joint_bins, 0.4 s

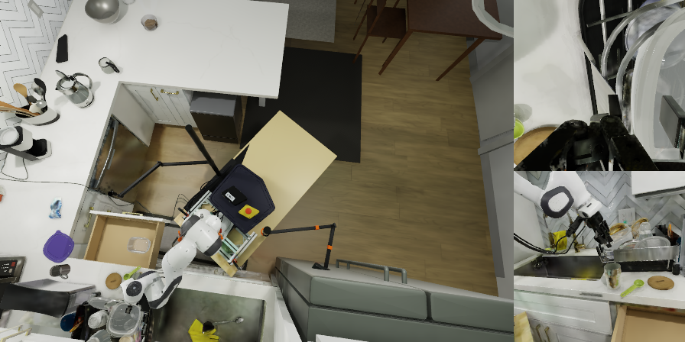R joints -35 -21 34 -143 20 156 43, 560 -19 166, 50 -6 -86, 74 54 39, 36. Camera -145 292 1781, -21 -19 -96, -68 74 0

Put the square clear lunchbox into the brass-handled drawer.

128 129 129 127 129 130 127 105
